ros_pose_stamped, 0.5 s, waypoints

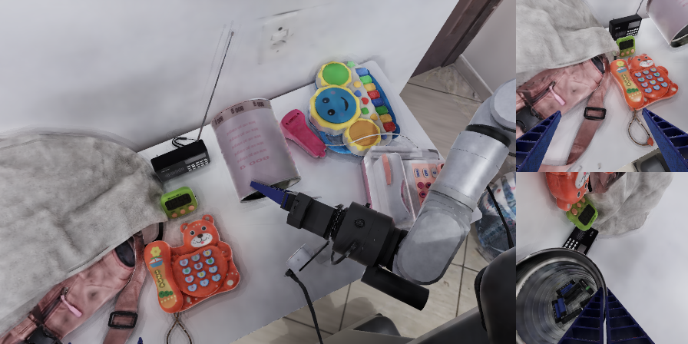R 384 112 133, 75 64 -18, -15 43 89, 5. L 245 423 142, 76 -29 -58, -35 -94 1, 103. Camera 186 199 746, 33 -15 -93, -42 -91 0
right_pose: {position: {x: 0.3837, y: 0.1118, z: 0.1326}, orientation: {x: 0.160, y: 0.752, z: 0.508, w: 0.388}}
right_gripper: {position: 0.0053}
left_pose: {position: {x: 0.2450, y: 0.4229, z: 0.1423}, orientation: {x: 0.873, y: -0.158, z: 0.452, w: 0.087}}
left_gripper: {position: 0.1034}

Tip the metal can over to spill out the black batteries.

right_pose: {position: {x: 0.3460, y: 0.1159, z: 0.1206}, orientation: {x: 0.072, y: 0.688, z: 0.517, w: 0.504}}
right_gripper: {position: 0.0000}
